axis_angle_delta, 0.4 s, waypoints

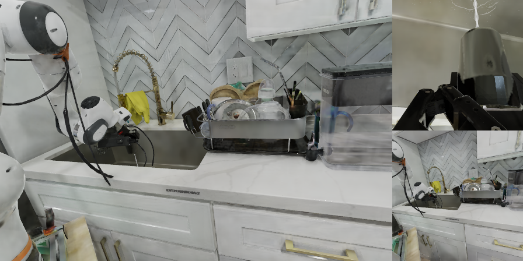R 432 504 -29, 44 50 -75, -75 66 0, 68. Camera 181 -490 323, 52 78 -33, 80 -59 -12

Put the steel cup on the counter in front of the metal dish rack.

position: -4.5 -7.6 2.5; rotation: 0.04 -0.20 -0.98 1.1; gripper: 2.8
